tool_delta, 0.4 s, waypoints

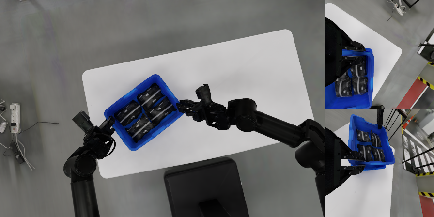R 81 1055 95, -58 76 28, 75 37 55, 17. L -251 1056 22, -3 92 40, 77 -23 59, 18. Camera 1233, 0 100 7, 100 0 0

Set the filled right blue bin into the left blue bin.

R496502507501500500483 L497496510501501500482
